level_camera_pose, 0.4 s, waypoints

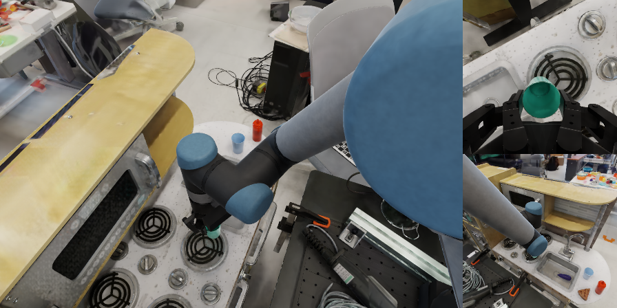R -52 698 310, 4 100 -5, -76 0 -65, 44. Camera 803, 0 79 61, 100 0 0
R487675328504600495424500435044

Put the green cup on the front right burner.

R482675315506600497455500411004
